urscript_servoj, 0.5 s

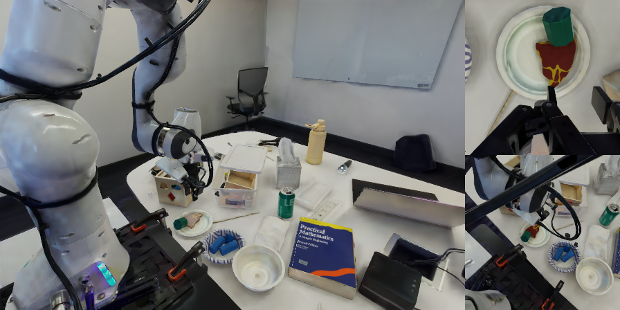R joints 8 27 11 -152 -6 180 19, 368 160 127, -1 9 -100, -5 99 9, 42. Camera -16 -470 649, 63 65 -44, 71 -70 -2
servoj([0.1378, 0.4649, 0.1833, -2.6606, -0.1002, 3.1398, 0.3320])
rq_move(132)

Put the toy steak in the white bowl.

servoj([0.1407, 0.5676, 0.1548, -2.6474, -0.1086, 3.2361, 0.3187])
rq_move(133)
